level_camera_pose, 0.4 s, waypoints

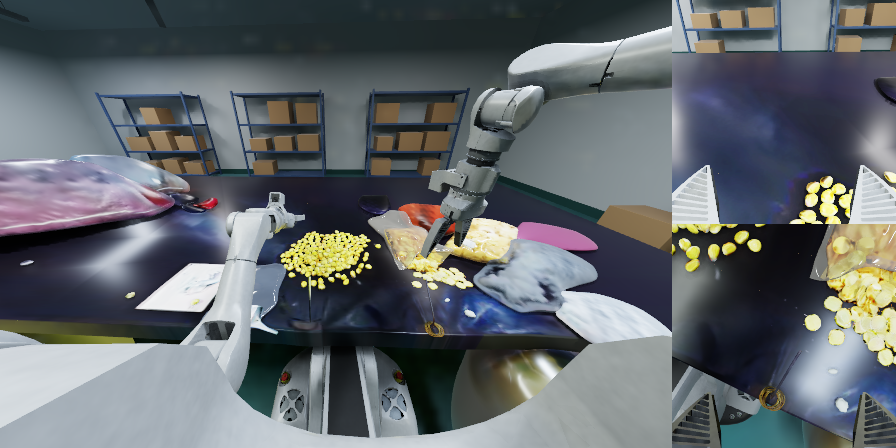R 298 316 435, -3 100 8, 92 0 40, 119. L -212 378 763, 0 40 92, 100 1 -1, 119. Base. Camera 566, 0 48 88, 100 1 0
R575579359497600508592500540119 L447595441500540592600501499119 B500500500

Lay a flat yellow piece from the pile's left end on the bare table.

R575579359497600508592500540117 B502501500
